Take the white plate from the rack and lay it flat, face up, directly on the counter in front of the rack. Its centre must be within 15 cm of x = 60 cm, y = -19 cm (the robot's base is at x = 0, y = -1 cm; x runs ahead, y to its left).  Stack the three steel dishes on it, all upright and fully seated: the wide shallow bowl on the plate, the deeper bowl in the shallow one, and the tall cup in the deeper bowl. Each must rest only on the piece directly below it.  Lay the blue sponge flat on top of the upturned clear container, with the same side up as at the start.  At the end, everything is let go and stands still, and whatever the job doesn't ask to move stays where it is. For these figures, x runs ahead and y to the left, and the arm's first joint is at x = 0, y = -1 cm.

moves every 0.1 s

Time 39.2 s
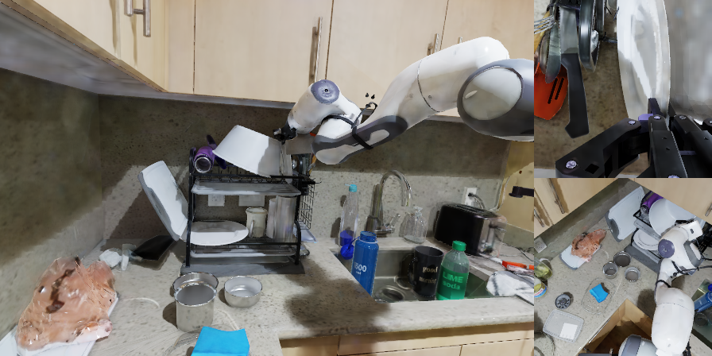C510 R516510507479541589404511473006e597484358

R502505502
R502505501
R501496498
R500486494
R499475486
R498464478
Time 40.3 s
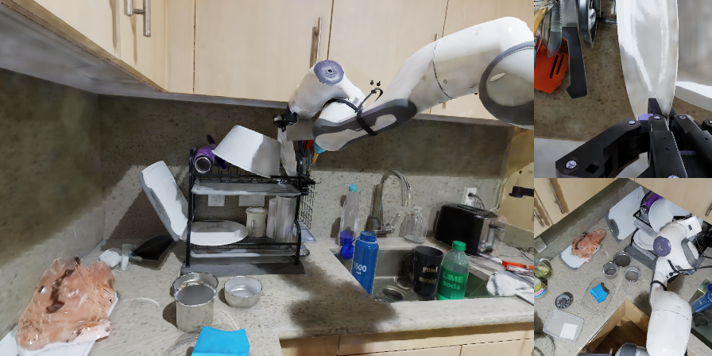C510 R515498498478539589405511472006e599479351

R511482432
R514488429
R516493427
R518497426498502500494
R518500438498503500494
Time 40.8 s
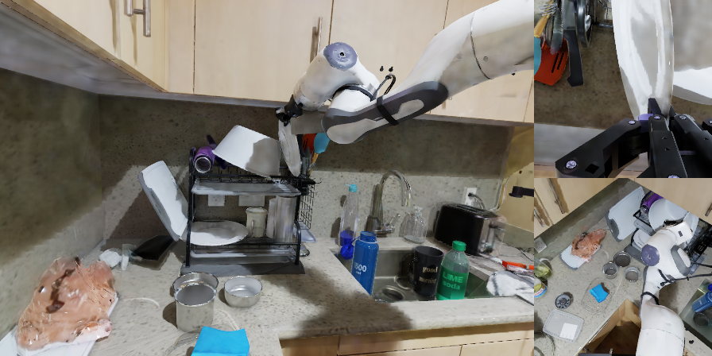C510 R516494481476540588405511470006e605473337

R521503439499503500494
R523506439499504499494
R523507436500504499494
R522505445500504500494
R523507444501503499494
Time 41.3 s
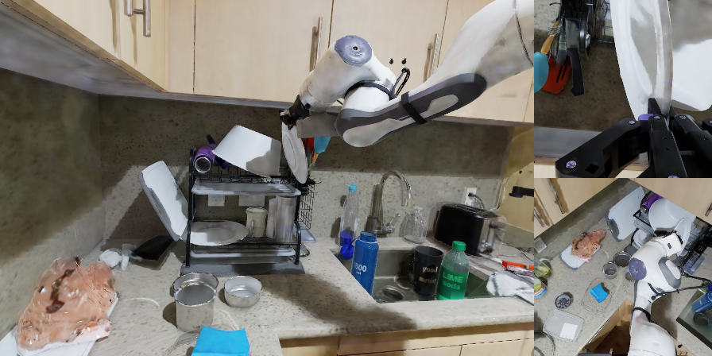C510 R518497465477542588405510470006e610470324

R524507443501503499494
R524507440502503498494
R522502448503503499493
R523507451505502496494
R523514454506501494494
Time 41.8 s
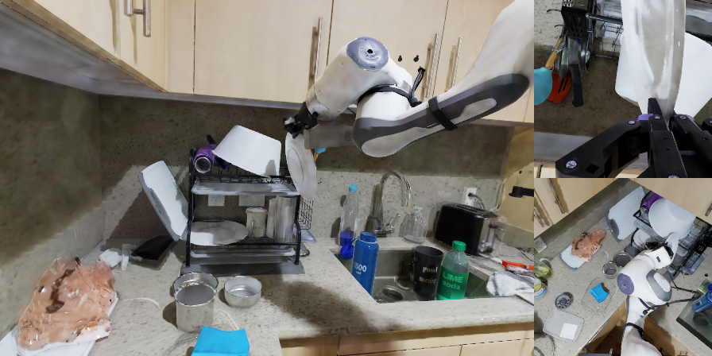C510 R521503452477543587406512469006e615469314

R524522454506500492494
R522516462505501493494e518504463
R520520468507500492494e514504469
R518523473508499490494
R517530474509498488494
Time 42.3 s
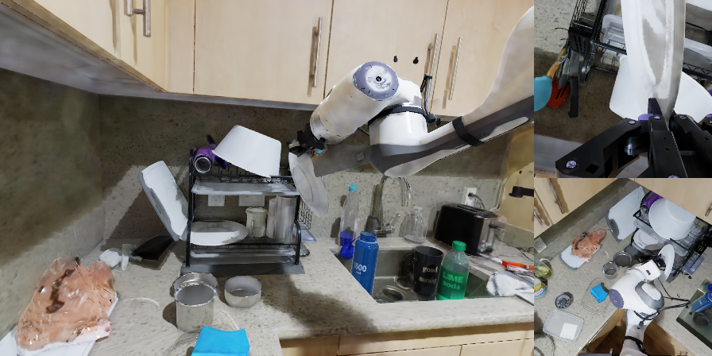C510 R524516442479542588410526466006e617470308

R515522478508499490494
R515522480508498490494
R515522481510498489494
R515527482511498487494
R514519484509499490494
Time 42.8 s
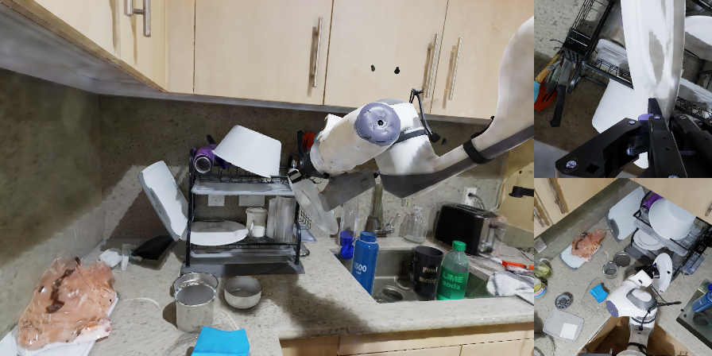C510 R525532437479540589417541462006e616470307

R513521485509499490494
R512523487510498489494
R512528487511497487494
R511521490510498490494
R510522490510498490494
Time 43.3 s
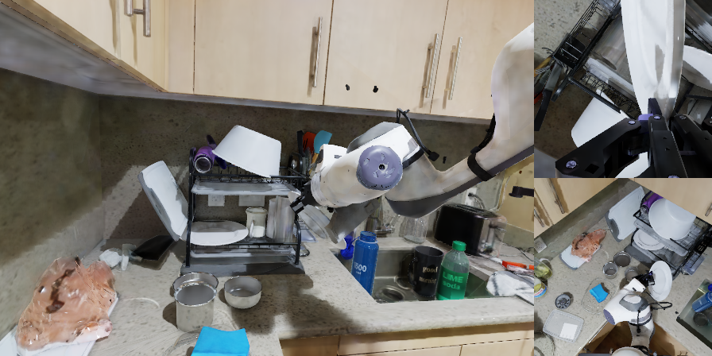C510 R526545433480538590425554460006e614470308

R509523490511497489494
R509527488511496487494
R508520490510497490494
R508520490510497490494
R507522490511496489494
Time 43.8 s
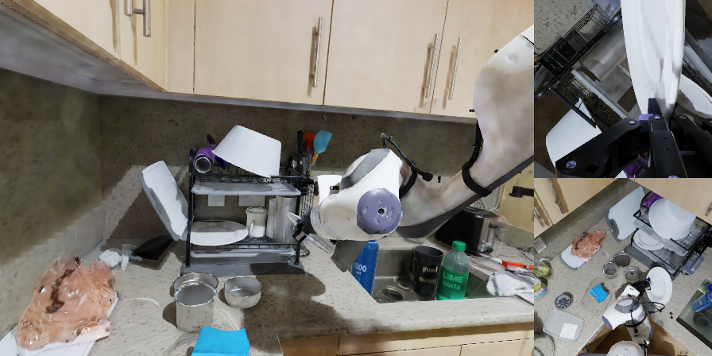C510 R527561430481536591438567460006e611470313

R507526489512496487494
R506519491511496490494
R505520490511496490494
R505522490512495489494
R505526489512494488494
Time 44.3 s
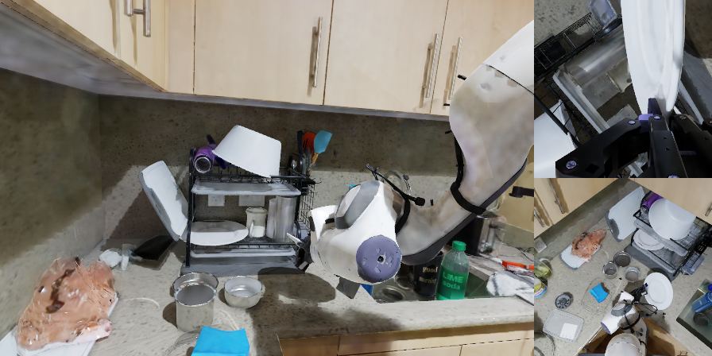C510 R528575426482534592451579462006e606470320

R504518490511495490494
R503520491511494490494
R503521491512494489494
R503525490512493487494
R503519491511494489494
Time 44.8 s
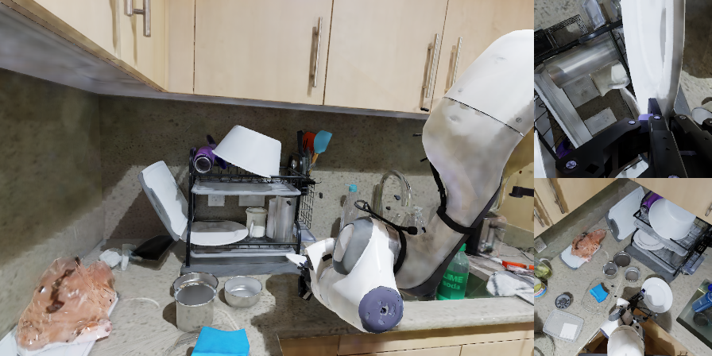C510 R529588423481531593464586464006e601472329

R502517492510494489494
R501512493510494490494
R501508494511494490494
R501505494510494492494
R501501494510495493494
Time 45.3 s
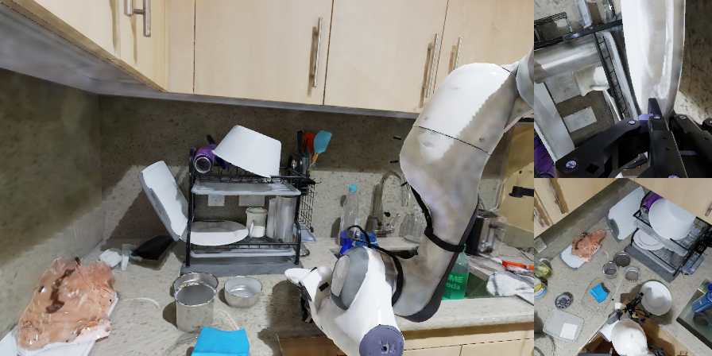C510 R530601421481530594476591466006e595476340

R501494496509495495494
R500490496509496496494
R500488497509496496494
R500487497509496496494
R500488497509495496494
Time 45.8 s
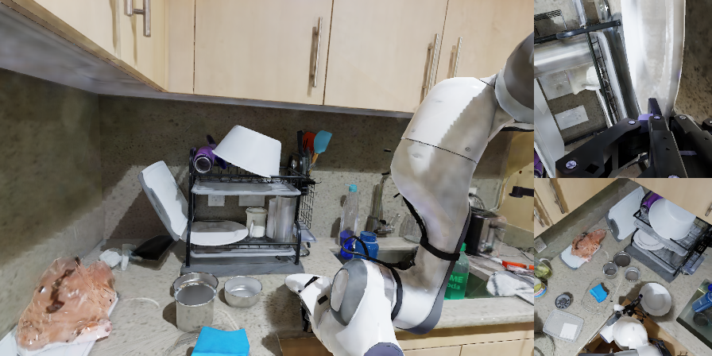C510 R530606419481529594482593468006e592479345

R500489498508495497494
R500489498508496497494
R501486499508496498494
R500483500508497499494
R500480501508497499494
